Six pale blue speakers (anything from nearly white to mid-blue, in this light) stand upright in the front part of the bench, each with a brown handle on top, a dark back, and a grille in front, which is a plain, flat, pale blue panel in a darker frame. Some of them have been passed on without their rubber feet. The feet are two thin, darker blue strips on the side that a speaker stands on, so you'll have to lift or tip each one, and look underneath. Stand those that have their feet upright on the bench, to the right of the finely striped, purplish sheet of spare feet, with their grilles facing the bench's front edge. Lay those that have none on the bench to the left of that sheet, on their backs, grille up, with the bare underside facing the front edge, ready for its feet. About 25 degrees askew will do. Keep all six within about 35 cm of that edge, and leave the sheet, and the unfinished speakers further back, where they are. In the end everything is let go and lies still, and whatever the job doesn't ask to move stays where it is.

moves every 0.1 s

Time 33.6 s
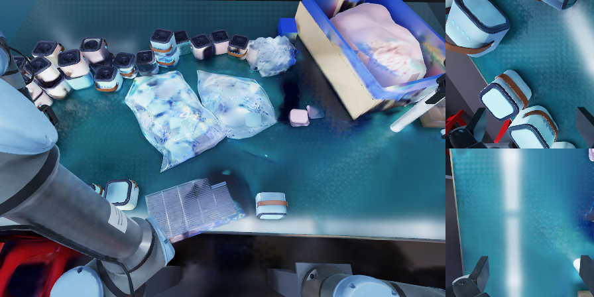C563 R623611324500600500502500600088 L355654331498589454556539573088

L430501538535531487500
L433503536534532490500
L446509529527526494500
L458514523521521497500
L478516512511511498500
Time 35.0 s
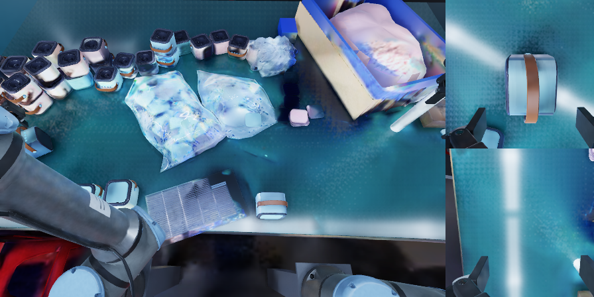C563 R623611324500600500502500600088 L328660346500600500587500549088

L500515503
L501523504
L502531503
L502533503
L501530501
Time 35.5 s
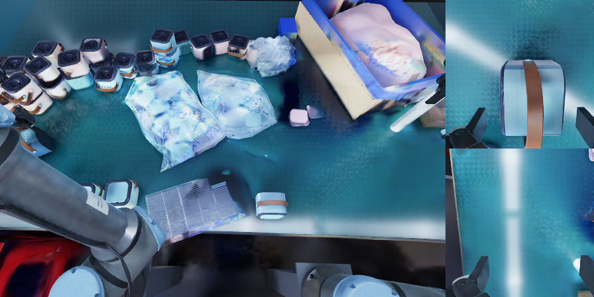C563 R623611324500600500502500600088 L328670347500600500587500549088

L501525501
L501516500
L501511500
L501505500
L501503500
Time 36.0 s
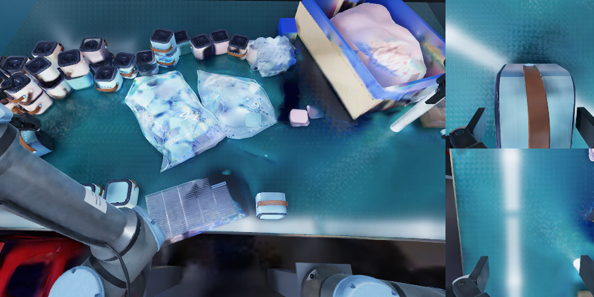C563 R623611324500600500502500600088 L328677347500600500587500549088

hold
hold
L501500500500500500460
L501500500500500500460
L501500500500500500460
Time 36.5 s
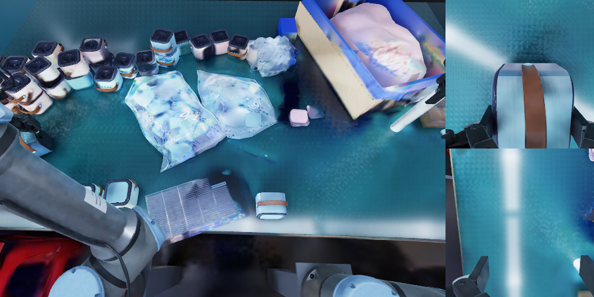C563 R623611324500600500502500600088 L328677347500600500587500549071

L500499500500500500474
L500493500500500500474
L500487500500500500474
L508473499498501498490
L516464498496502496490
